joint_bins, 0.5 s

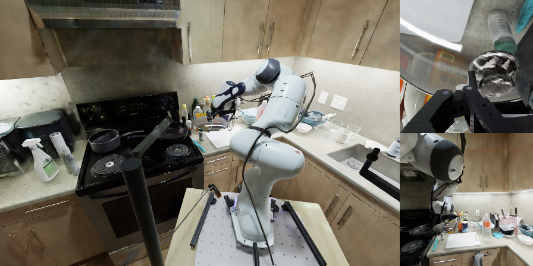R joints -31 43 50 -109 -34 160 -10, 687 236 217, 33 36 -87, -70 71 4, 47. Camera -523 156 811, 85 12 -52, 13 -99 0

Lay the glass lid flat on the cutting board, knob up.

116 135 124 131 129 130 120 19
